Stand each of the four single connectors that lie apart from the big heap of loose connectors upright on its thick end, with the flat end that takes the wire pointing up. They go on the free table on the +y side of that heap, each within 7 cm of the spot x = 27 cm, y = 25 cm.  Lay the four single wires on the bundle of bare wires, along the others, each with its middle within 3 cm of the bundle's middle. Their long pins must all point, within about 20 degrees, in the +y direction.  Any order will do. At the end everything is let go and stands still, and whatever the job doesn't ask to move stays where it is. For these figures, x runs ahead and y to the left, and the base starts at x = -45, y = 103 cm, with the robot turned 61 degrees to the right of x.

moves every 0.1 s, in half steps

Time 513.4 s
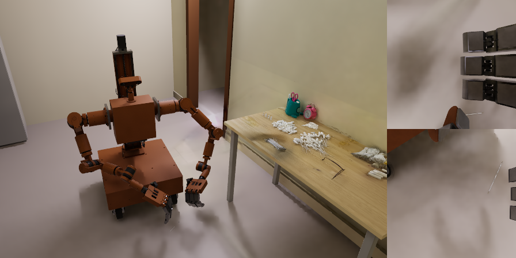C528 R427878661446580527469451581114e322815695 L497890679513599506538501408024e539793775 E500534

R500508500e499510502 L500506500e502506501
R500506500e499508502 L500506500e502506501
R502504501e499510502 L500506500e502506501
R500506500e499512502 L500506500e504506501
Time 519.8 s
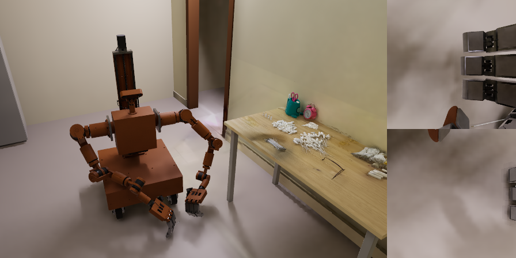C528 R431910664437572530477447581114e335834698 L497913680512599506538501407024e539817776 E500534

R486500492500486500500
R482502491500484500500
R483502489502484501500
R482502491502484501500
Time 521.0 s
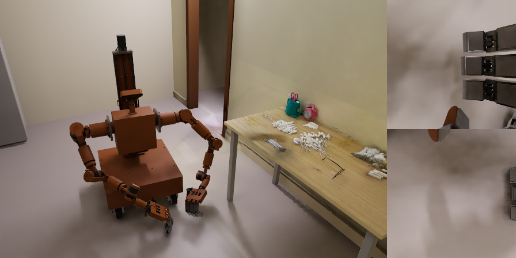C528 R421910657431572505449446568114e332828681 L497913680512599506538501407024e539817776 E500534

R487500489502484501500
R487500489500484500500
R489500489500484500500
R490500488502484501500
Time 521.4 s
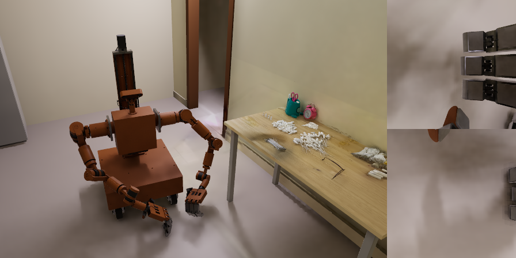C528 R418910653431572496442447561114e336823676 L497913680512599506538501407024e539817776 E500534

R492500486500484500500
R492500488502484501500
R493500491502486501500
R498494493501490498500e531466491
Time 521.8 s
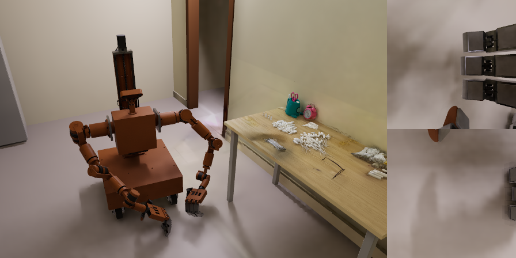C528 R416910650431572488435447554114e342816673 L497913680512599506538501407024e539817776 E500534

R497488497e491500490
R500478500
R499476504500502500500
R499472508499508502500
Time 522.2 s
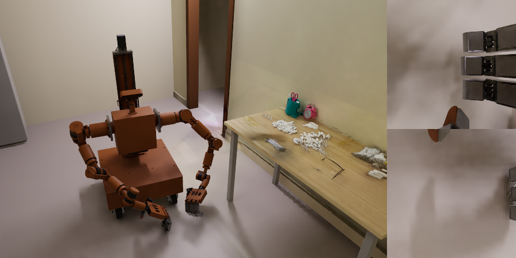C528 R417905651431572490436446554114e337819673 L497913680512599506538501407024e539817776 E500534

R502468522497522501500
R505466532498534499500e416566519
R500472532498534499500e430552520
R499476525496530500500
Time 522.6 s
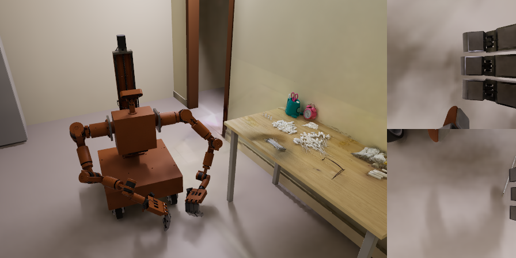C528 R418898658430572506450446567114e325830676 L497913680512599506538501408024e539817776 E500534

R499486513497520501500
R501492509498510499500
R500496506
hold
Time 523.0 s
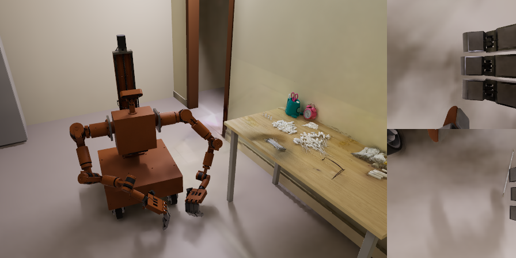C528 R418896660431572510455446571114e322833679 L497913680512599506538501407024e539817776 E500534

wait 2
B495502498
B492505496
B488508494
B485511493
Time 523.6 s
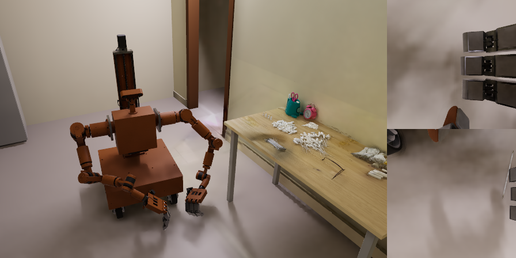C528 R418896662431572510455446572114e322833681 L497913681512599506538501407024e540817777 E500534

B484512492
B484512492
B484512491
B484512491
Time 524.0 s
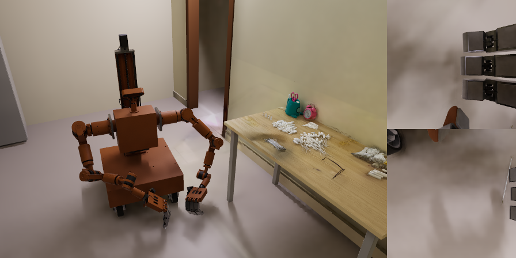C528 R418896666431572511456446572114e322833687 L497913684512599506536501407024e542817779 E500534

B484512491
B484512491
B484512491
B484512491
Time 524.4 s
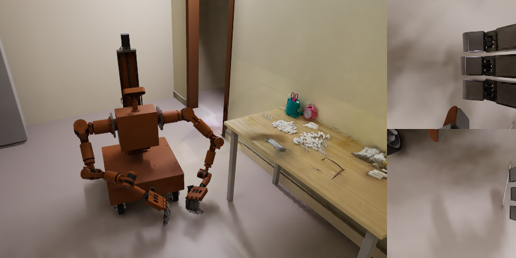C528 R418896670431572513457446573114e323833693 L498913687513599506535501406024e544817782 E500534

B484512491
B484512491
B485512491
B485512491
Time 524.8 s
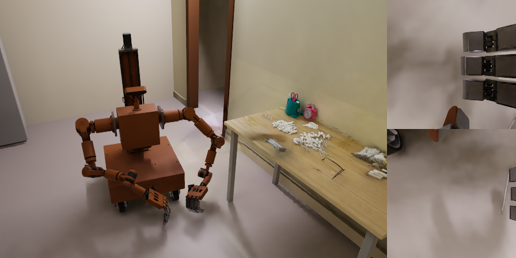C528 R419896675432572514459446574114e323833698 L498913690513599505533501406024e545817784 E500534

B485512491
B484512491
B484512491
B484512491
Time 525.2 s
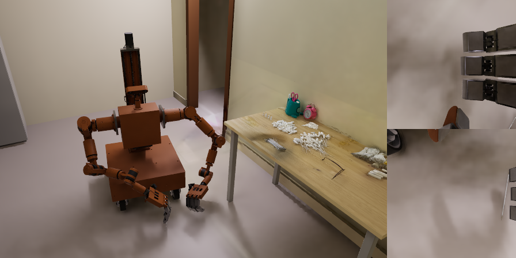C528 R419896679432572515460446574114e324833704 L499913693513599505532501405024e547817786 E500534

B484512491
B484512491
B484512491
B484512491
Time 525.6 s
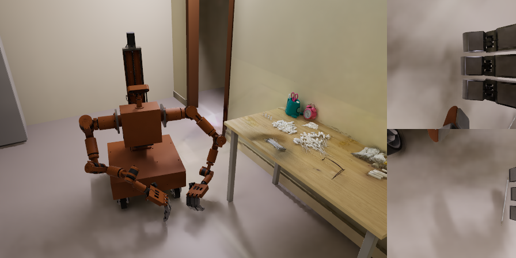C528 R419896684432572516461446575114e325833710 L499913697513599505530501405024e550817789 E500534

B484512491
B484512491
B484512491
B484512491
